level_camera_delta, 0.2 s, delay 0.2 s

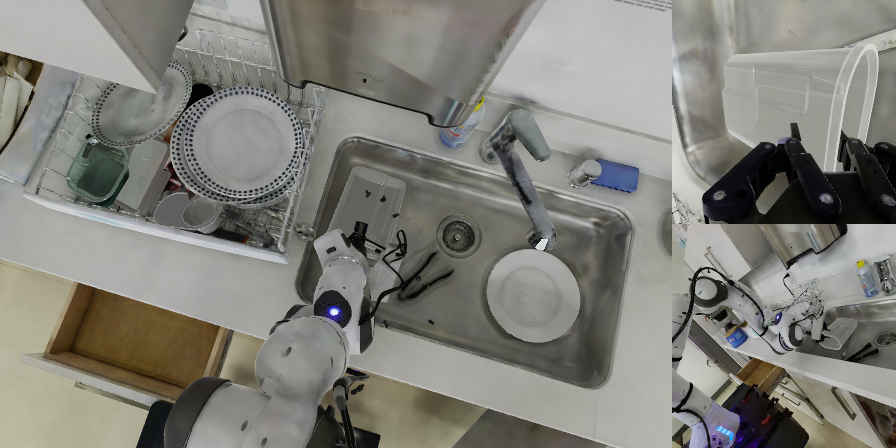R 58 1119 210, 20 81 55, -25 58 -77, 35. Camera 1077, 0 98 21, 100 0 0

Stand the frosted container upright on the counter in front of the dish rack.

R502489505498500500465
